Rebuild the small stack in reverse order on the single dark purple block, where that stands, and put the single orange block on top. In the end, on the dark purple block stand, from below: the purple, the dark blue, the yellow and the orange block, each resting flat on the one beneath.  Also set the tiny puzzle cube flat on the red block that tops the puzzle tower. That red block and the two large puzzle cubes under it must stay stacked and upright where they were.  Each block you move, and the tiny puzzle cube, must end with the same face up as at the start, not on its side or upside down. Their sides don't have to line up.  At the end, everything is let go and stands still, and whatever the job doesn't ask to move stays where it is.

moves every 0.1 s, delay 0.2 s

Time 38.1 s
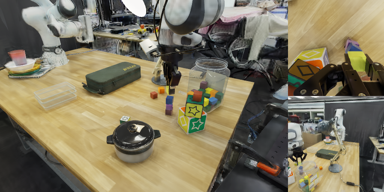C529 R524575392500600500483500599027e579422341

R499511502
R498508502
R497506502
R497504502
R497503502
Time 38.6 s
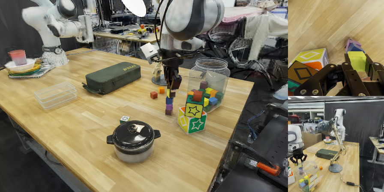C529 R525578392501600501484499599027e578423342

R497503502
R498502502
R499501501
hold
hold
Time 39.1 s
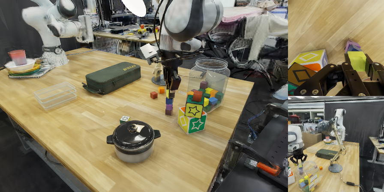C529 R524578392500600500483500599027e577424343

hold
hold
R500500500500500500534
R500500500500500500534
R500500500500500500534
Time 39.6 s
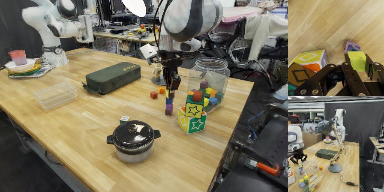C529 R524578392500600500483500598027e577424343

R500500500500500500525
R500490500500500500515
R500481500500500500506
R500469505
R502459510
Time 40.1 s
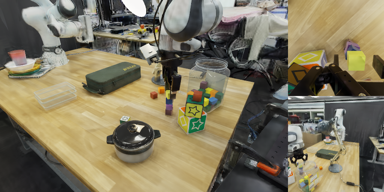C529 R523578392500600500483500598060e578423343

R504460523499499499500
R505465534
R506473539
R505485543499498498500
R503495544499498498500
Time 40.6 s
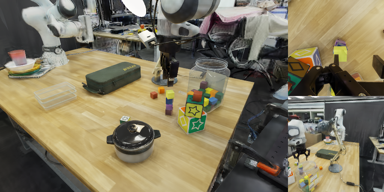C529 R522566402498600501482499598060e582421343

R500503545499498497500
R498511546499499497500
R496516547498499497500
R495518548498499498500
R495523547498499498500
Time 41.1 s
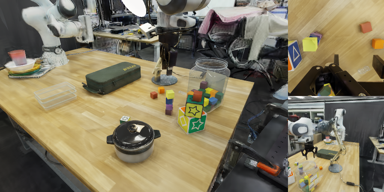C529 R522565418498600501480498598060e581424349

R494526546499499498500
R494529543499499498500
R494522529498499498500
R495525519498499498500
R496526511498499498500
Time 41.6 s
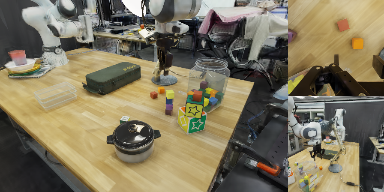C529 R521572433498600502479498598060e576433357

R497526506
R497524505
R498520505
R498516505
R498513504
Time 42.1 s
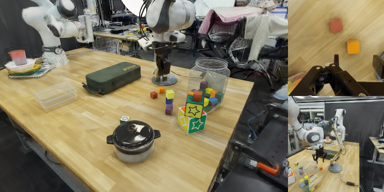C529 R520582437500600500479500598060e572441362

R498511503
R498510502
R498510502
R498511502
R499508502
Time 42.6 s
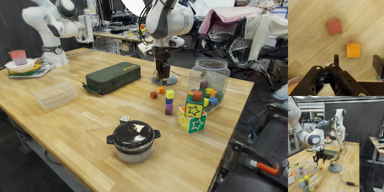C529 R520586438500600500478500598060e571444364

R499505502
R499502502
R499501501
hold
hold
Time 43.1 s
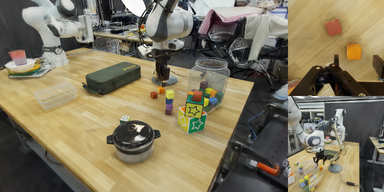C529 R520589438500600500478500598060e570446365

hold
R500508501500498500500
R500514501
R500518501
R499518501500498500500
R499513501
R498510501
R499508501
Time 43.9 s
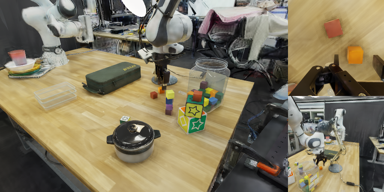C529 R520594438500600500476500597060e569449367

R499508501
R499509501
R499510501
R499507500
R500505500
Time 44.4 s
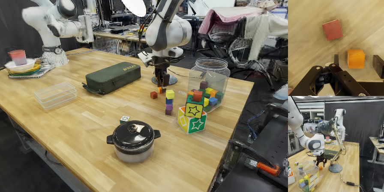C529 R520597438500600500476500597060e568451368

hold
hold
hold
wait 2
R500499500500500500460
R500499500500500500460
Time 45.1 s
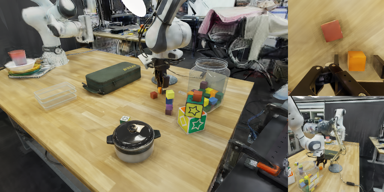C529 R520598438500600500476500597060e568453368

R500499500500500500460
R500499500500500500460
R500499500500500500463
R500499500500500500473
R500500499500500500474
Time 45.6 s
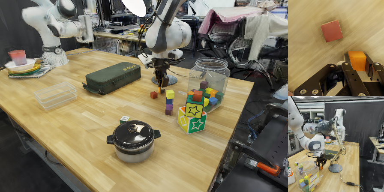C529 R520598438500600500476500597026e568452368

R500500499500500500474
R500500499500500500474
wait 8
R501489498
R501479497500498500490
R502462485500493500490
R505447473500489499490
R508435457499486499490
R512429446499484498490
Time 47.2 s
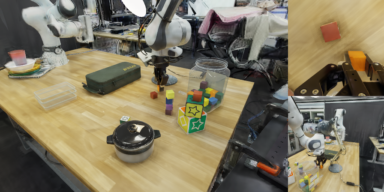C529 R518593438498600501471498596026e569448365

R515445455499488497490
R518448449499488497490
R520451445499486497490
R521458442499486497490
R519463441499487497490
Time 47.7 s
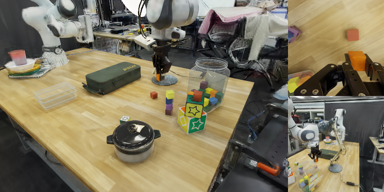C529 R518573424497600501456498590026e576432355

R519469442499488497490
R517478457499491497490
R517485458500491498490
R516490458500491498490
R515493457500491498490
